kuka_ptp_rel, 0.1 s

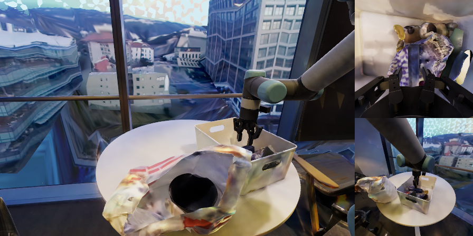R joints -203 -65 109 -133 -90 63, 570 -94 162, 0 0 -100, -100 -8 0, 45. Camera 59 521 543, 82 -44 -36, -47 -89 2

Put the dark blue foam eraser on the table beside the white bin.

PTP_REL {A1 -0.05, A2 0.42, A3 0.10, A4 -0.53, A5 0.00, A6 -0.07}
GRIP(42.8)
